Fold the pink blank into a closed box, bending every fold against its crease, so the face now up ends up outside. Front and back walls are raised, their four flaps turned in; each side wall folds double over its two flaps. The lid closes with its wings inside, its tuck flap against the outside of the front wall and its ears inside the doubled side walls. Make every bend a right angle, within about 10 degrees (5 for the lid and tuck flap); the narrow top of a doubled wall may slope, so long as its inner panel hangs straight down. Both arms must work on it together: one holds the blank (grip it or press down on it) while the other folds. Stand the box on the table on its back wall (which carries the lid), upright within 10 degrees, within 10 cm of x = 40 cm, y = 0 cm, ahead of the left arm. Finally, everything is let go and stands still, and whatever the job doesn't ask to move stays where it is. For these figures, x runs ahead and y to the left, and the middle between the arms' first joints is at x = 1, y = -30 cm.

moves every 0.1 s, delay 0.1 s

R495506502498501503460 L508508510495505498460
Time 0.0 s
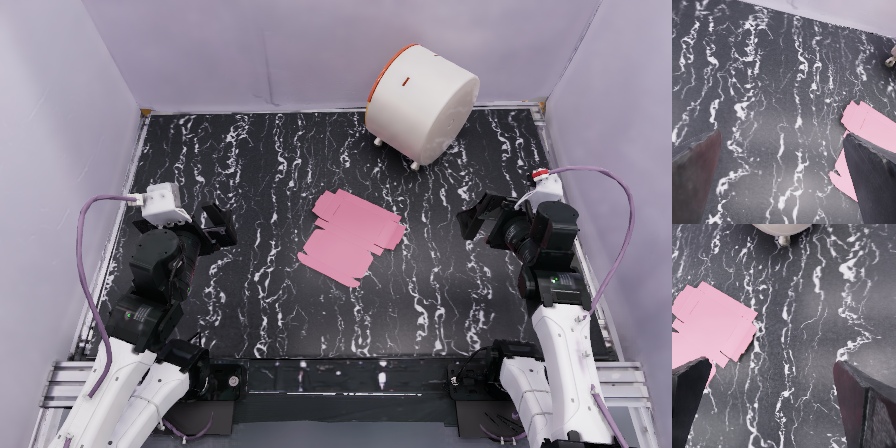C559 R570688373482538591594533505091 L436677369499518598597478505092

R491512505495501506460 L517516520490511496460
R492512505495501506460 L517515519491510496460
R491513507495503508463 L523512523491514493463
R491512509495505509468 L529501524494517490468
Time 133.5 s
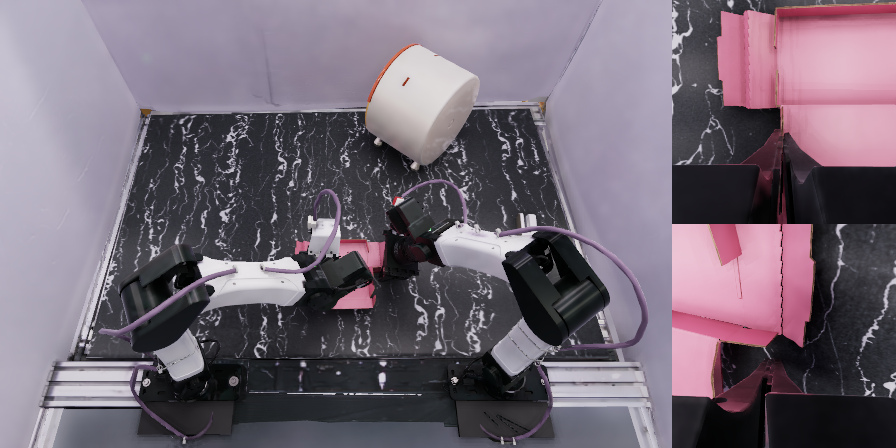C559 R523735363465589529593535504000 L486728360491568573599512501002

R495497519504501501500
R495498517504501500500
R494497516504501500500
R493496516504501501500
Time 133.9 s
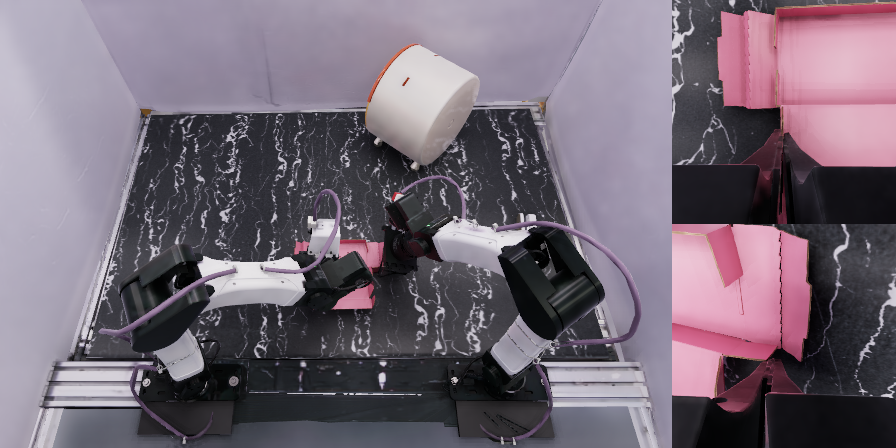C559 R523735365466589529594535503000 L486728360490568573599513501002

R492496516504501501500
R493497516503501501500
R492498516503501500500
R490498516503501500500
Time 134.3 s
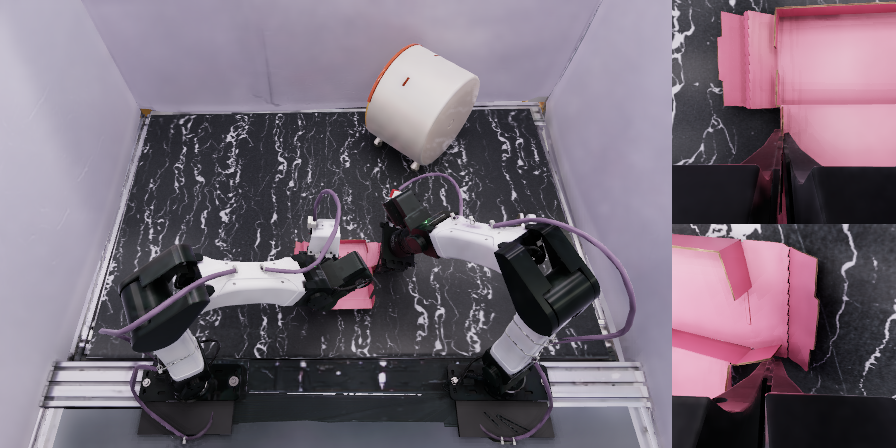C559 R521734367465589530593535503000 L486728360490568573599513501002

R492498514503501500500
R492498511503501500500
R492498509503501500500
R493498508503501500500
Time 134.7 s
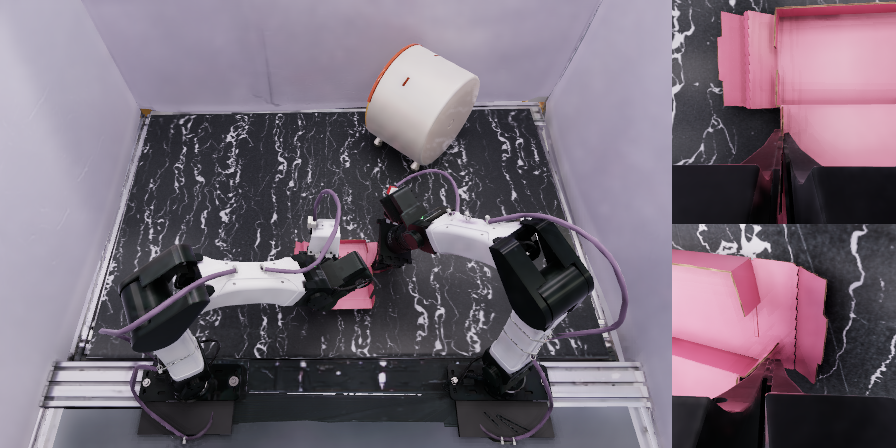C559 R520734369465589530593536503000 L486728360490568573599513501002

R494498508503501500500
R495498508503501500500
R495498508503501500500
R495498508503501500500
R496498508503501500500
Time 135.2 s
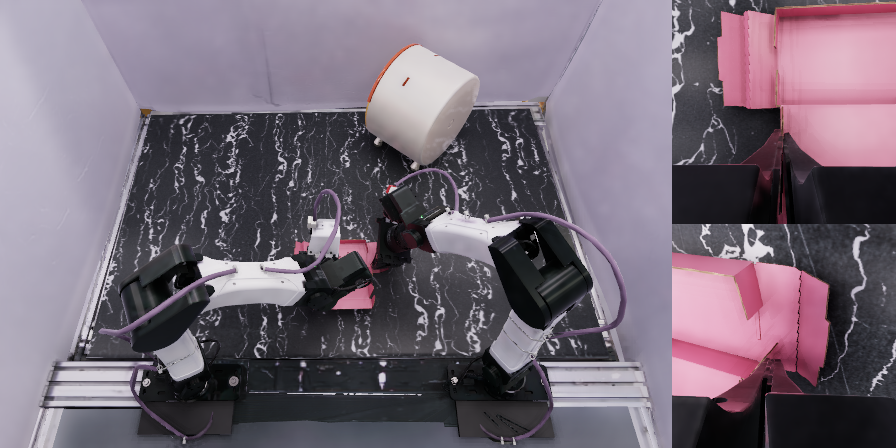C559 R519734370465589530593536503000 L486728360490568573599513501002

R497499506
R498499504
R498499502
hold
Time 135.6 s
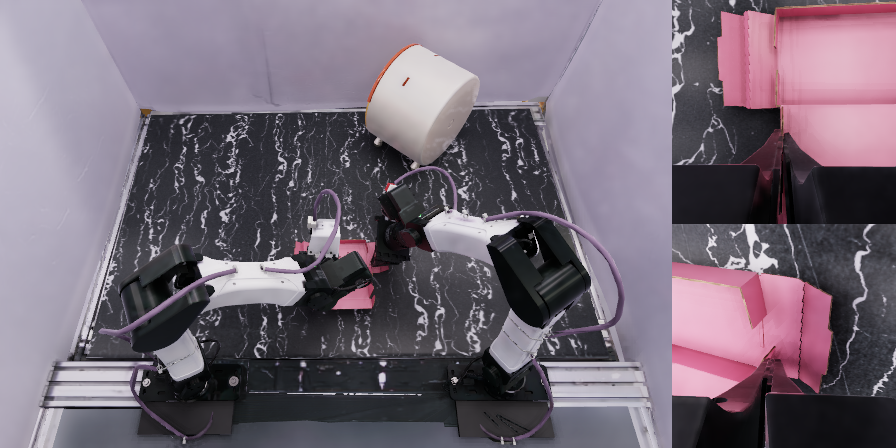C559 R519734371465588532593535504000 L486728360490568573599513501002

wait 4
R503500500
R506501501
R506503502
R506506501
R505508500
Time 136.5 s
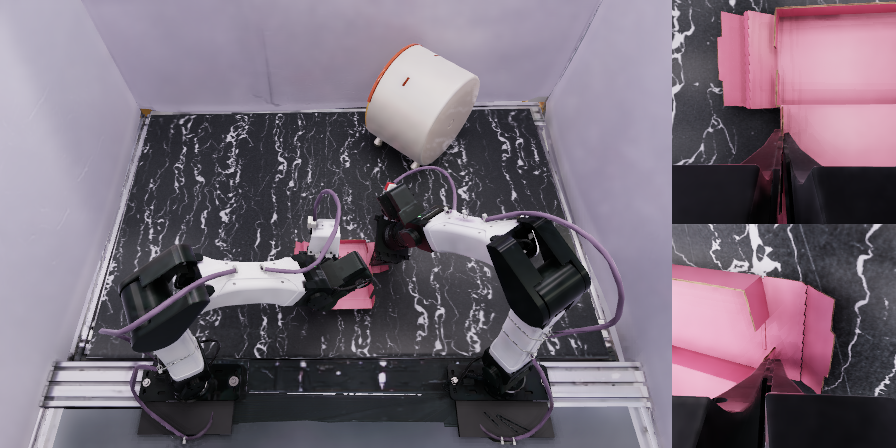C559 R519734372465588533593536504000 L486728360490568573599513501002

R506510499
R506510498
R507509496
R508508496
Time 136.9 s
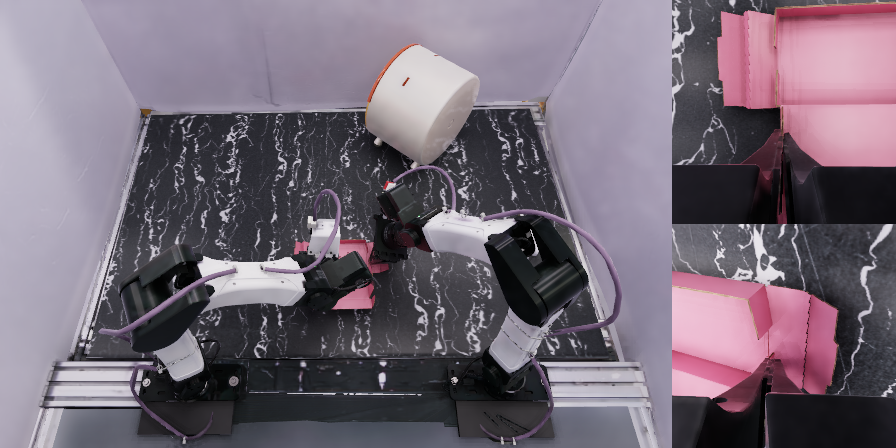C559 R518734373464587534593536504000 L486728360490568573599513501002

R508508495
R509508495
R509508495 L500500499
R508507494 L500500498
